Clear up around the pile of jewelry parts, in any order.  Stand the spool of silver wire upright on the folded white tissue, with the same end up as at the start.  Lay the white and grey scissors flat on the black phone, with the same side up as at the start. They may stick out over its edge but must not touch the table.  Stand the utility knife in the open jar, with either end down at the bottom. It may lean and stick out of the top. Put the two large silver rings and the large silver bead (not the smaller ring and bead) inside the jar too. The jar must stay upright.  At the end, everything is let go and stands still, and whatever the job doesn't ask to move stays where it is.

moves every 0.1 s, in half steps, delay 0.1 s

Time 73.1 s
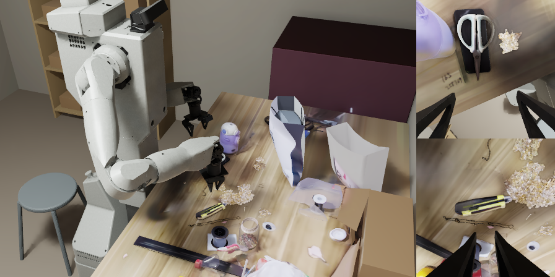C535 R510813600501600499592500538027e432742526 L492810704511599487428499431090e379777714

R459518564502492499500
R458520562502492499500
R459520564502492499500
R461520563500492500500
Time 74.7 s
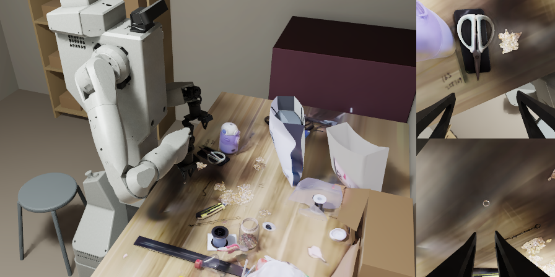C535 R480829639500600500584500555027e434761543 L492810704511599487428500431090e379777714

R492506520500496500500
R492508520e489520517
R491508516500496500500e485520516
R487510517
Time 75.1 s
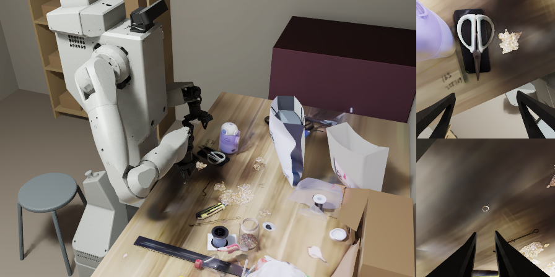C535 R480830642501600499583499556027e434763545 L492810704511599487428500431090e379777714

R485510516
R493508515500498500500
R497504510
R500502506
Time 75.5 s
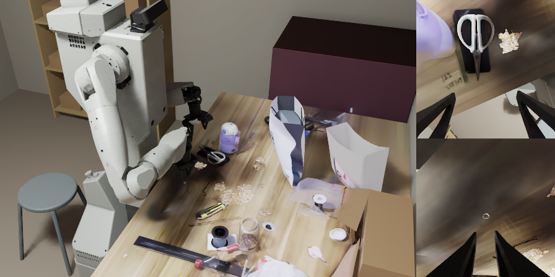C535 R478831644501600500582499557027e433765546 L492810704511599487428500431090e379777714

hold
hold
R498518505
R494532508
R493534509
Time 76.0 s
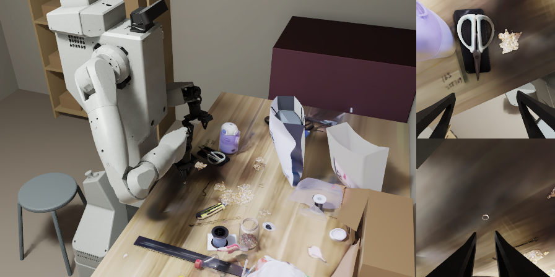C535 R478833644501600499582500557027e432766547 L492810704511599487428500431090e379777714

R493528509
R498522507e478518514
R502518506e477518513
R494520506
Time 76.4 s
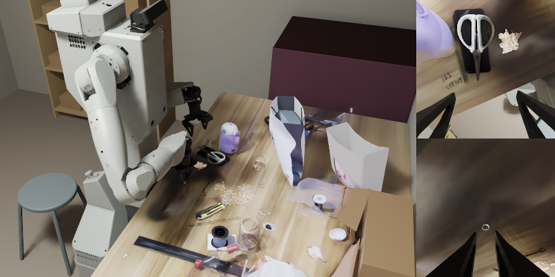C535 R478838645502600499582499557027e430768549 L492810704511599487428500431090e379777714

R491518505
R499512503
R501512504
R501514504
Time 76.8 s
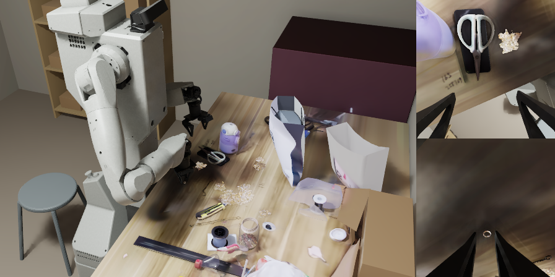C535 R477841645501600499582500557027e428770550 L492810704511599487428500431090e379777714

R501510504e486510507
R499504503e487508507
R493506505
R497504503
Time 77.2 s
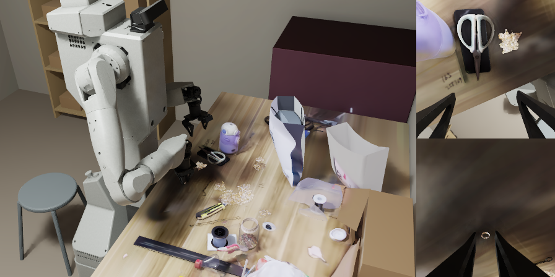C535 R477842645501600499582500557027e427771551 L492810704511599487428500431090e379777714

R499504503
R499504503
R499504503
R499504503
R499504503
R499504503
R499504503
R499504503
R499504503
R499504503
R499504503
R499506503
R499506503502498499480
R499506503502498499480
R504506505503500497489
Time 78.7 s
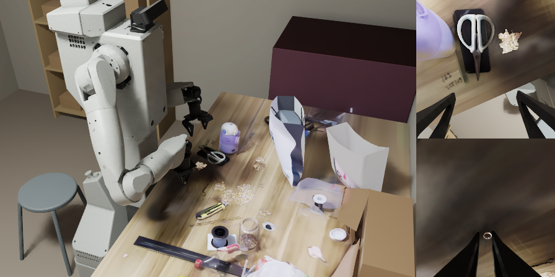C535 R476842645499600499582501558014e427771551 L492810704511599487428500431090e379777714

R505506507
R505506507
R505506507
R505492507503500497504
R506478506
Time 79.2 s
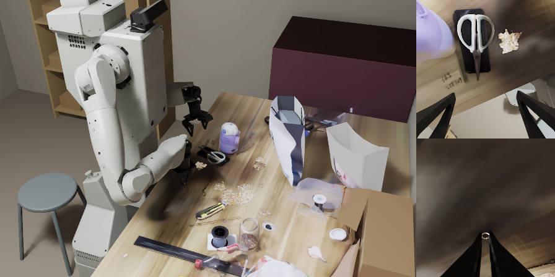C535 R476842645499600499582501558011e427771551 L492810704511599487428500431090e379777714

R504456505
R503440501
R506456498
R510482492
